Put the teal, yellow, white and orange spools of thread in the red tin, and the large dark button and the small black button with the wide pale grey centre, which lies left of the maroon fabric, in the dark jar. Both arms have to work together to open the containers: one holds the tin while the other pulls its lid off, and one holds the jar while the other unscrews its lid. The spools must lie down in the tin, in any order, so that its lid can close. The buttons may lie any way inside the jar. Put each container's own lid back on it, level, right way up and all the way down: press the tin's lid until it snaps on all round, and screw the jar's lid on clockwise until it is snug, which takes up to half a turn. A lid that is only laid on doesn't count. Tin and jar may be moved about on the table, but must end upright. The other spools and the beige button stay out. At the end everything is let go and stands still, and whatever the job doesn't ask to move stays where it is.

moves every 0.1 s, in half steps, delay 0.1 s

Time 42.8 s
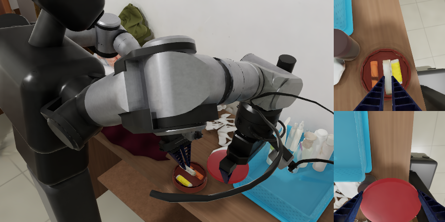C539 R546658379499600499432499427095e502562341 L516685404534582454420500440014e452613484

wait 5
L502512498
L502522496
L504526496
L504526498
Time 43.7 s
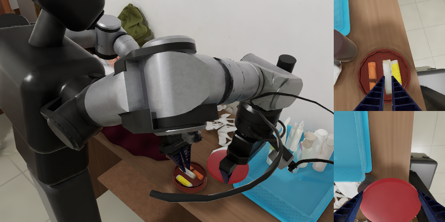C539 R546658379499600499432499427095e502562341 L516688403534582454420499440014e452614483

L502530500
L500528502
L502514502500500500514e503496494
L502504502500498500505e502490496
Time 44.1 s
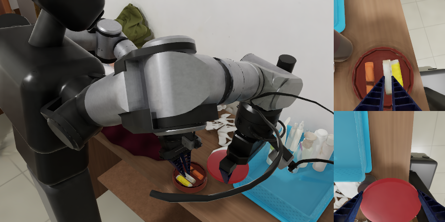C539 R546658379499600499432499427095e502562341 L516693403534582453420499440016e452616482

L504500502
hold
hold
hold
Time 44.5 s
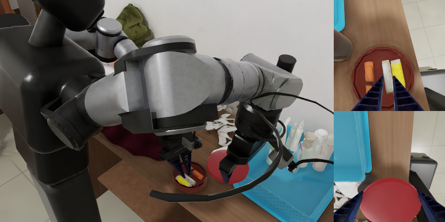C539 R546658379499600499432499427095e502562341 L517693403534582454420499440019e452615482

hold
L502480500
L502460502
L493436507500500500510
L486424515500500500510
L491450507500502500506
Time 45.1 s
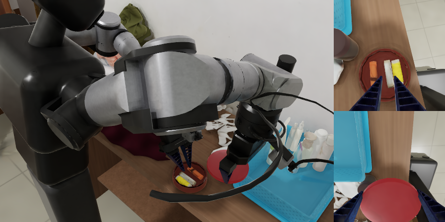C539 R546658379499600499432499427095e502562341 L516682405535582454421499439027e452610484

L496484502
hold
hold
hold
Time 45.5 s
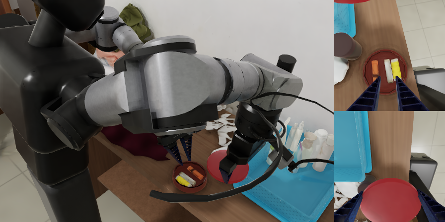C539 R546658379499600499432499427095e502562341 L515680405534582454420499440028e451608488

L504498515500496500500e497504510
L522494555498486498500e484514536
L537494615496470498500e464532568
L544500676496454496500e439546596
L534512729499442494500e413556609
